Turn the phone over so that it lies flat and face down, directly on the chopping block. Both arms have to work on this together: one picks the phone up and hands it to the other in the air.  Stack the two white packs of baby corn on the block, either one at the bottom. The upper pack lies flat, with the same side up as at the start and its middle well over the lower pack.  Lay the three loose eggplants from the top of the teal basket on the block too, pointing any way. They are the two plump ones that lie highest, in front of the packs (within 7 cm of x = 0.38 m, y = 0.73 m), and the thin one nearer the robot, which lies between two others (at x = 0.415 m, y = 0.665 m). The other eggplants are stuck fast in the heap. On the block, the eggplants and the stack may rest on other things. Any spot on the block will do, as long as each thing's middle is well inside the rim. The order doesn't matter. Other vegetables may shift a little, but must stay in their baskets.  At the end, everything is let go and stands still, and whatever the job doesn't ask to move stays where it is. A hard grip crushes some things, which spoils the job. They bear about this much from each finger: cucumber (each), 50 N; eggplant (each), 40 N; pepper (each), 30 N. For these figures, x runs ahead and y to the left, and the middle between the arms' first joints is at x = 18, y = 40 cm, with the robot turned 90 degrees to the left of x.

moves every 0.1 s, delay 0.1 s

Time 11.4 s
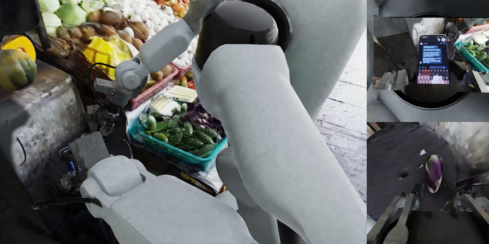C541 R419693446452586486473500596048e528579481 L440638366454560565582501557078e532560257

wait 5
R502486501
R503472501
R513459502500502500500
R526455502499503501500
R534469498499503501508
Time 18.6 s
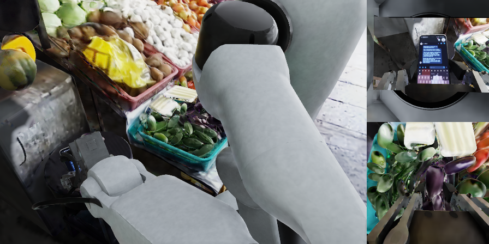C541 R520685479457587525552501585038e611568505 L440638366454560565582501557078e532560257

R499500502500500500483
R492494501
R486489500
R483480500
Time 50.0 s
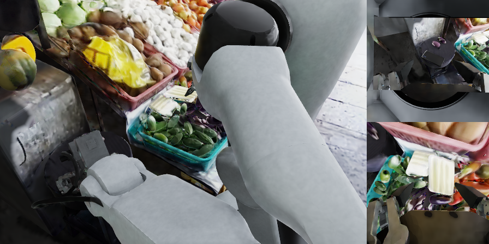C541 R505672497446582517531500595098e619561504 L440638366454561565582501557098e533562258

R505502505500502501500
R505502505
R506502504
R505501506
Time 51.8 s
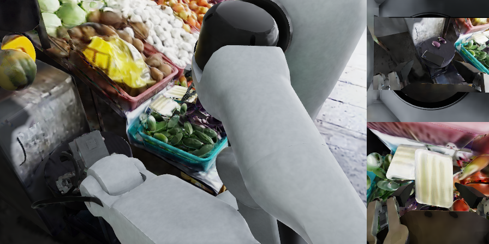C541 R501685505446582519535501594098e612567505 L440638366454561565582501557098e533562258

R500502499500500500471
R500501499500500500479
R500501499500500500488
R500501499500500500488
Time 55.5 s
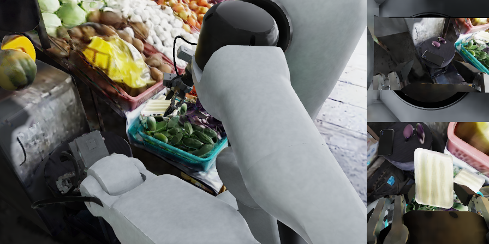C541 R482669460443582498499501600083e598576505 L440638366454561565582501557098e533562258

R486506486500495500490e477499503
R480508481500493500490e467500502
R475508475500492500490
R486506488501496500490
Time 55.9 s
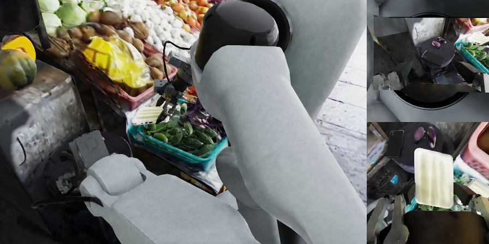C541 R474670452443582492489502599083e588578506 L440638366454561565582501557098e533562258

R485509489501496500490
R478513484500493499490e466499498
R473513480500492499490e459498496
R483508493501496500490
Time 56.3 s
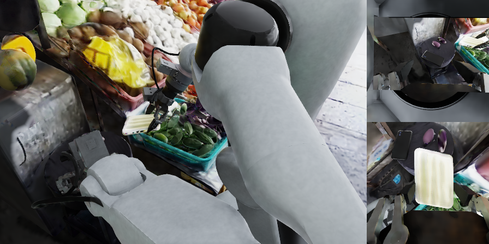C541 R465673443444582486479502598083e575580504 L440638366454561565582501557098e533562258

R484511493501496500490
R478515487501494500490
R472516483500493500490e461499490
R483511493501497500490e472492495
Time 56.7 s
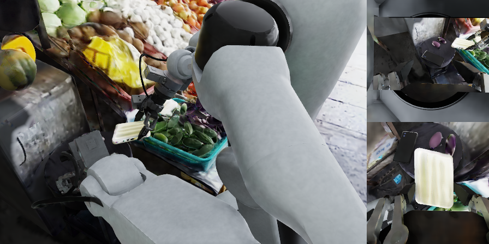C541 R456677437445582482471502596083e564580502 L440638366454561565582501557098e533562258

R484514497502497500490
R481519490501495499490
R478519489500495500490
R485520495
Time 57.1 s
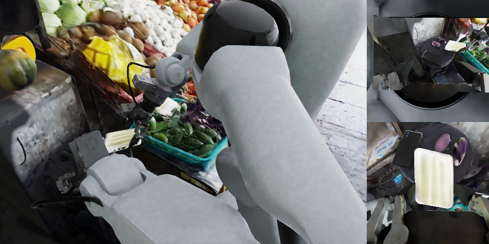C541 R448682432446582479465502594083e553580498 L440638366454561565582501557098e533562258

R493523499
R497521498e488504492
R497516498e489501493
R498513500501499499490
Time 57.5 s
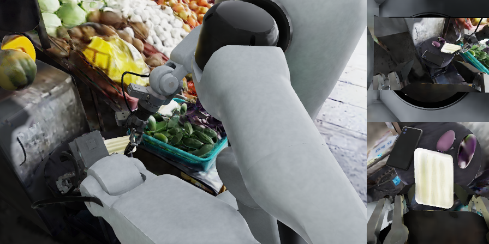C541 R444690431446582478464502593083e547582494 L440638366454561565582501557098e533562258

R498508501
R499507501
R500508500
R501510499
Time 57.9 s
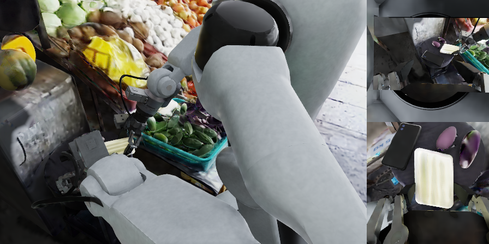C541 R443692431447582478464501593083e545583493 L440638366454561565582501557098e533562258

R502510499
R501509499
R501507499
R501504499500500500517
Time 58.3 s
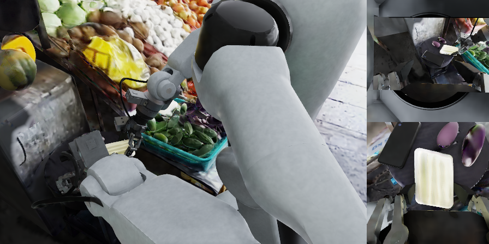C541 R442695431447582478464501593083e545584492 L440638366454561565582501557098e533562258

R502502499500500500517
R502502500500500500513
R502502500
R502503500
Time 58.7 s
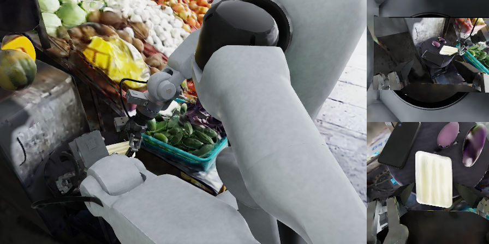C541 R442695431447582478464501593098e545584491 L440638366454561565582501557098e533562258

R502502500
R501502500
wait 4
R501488500
R503475501
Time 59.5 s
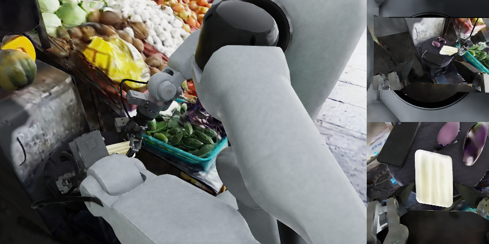C541 R443695431447582478464501593098e545584491 L440638366454561565582501557098e533562258

R508460506500502500500
R513453509500504500500
R520463511500507500500
R524475513499509500500
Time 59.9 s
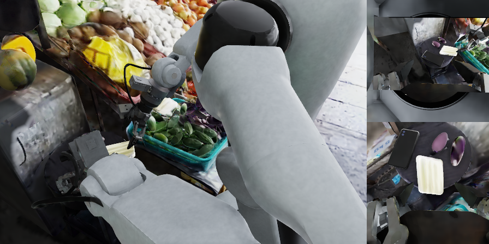C541 R447683434447583481467501595098e550578498 L440638366454561565582501557098e533562258

R528483514499509499500
R527486517500510499500
R526487517499510499500e524490511
R525488518499510499500e523490510
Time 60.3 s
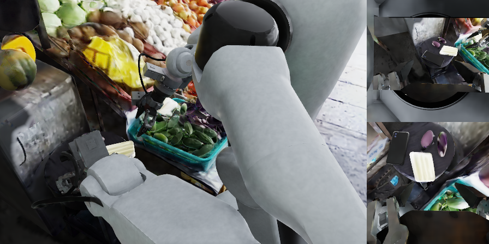C541 R459675443446583490484501599098e563576504 L440638366454561565582501557098e533562258

R523489523501512500500
R522491524500513500500
R519494518499511500500
R517496522500512500500
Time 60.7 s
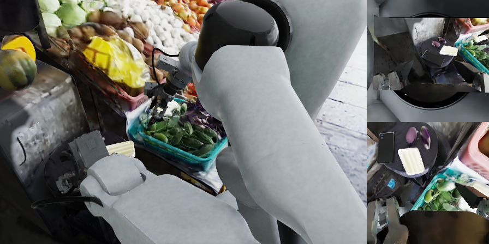C541 R468672452446584499500501600098e572573506 L440638366454561565582501557098e533562258

R518497526500514500500
R514498521500511500500
R512500521499511501500
R513501527499514501500
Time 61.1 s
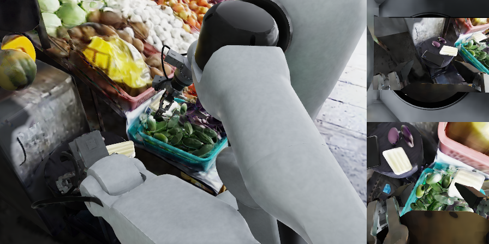C541 R475672463447584510517500598098e580573507 L440638366454561565582501557098e533562258

R511502523500511500500e517507498
R508503522500511501500e514510496
R509505528500514501500
R508505524501511500500
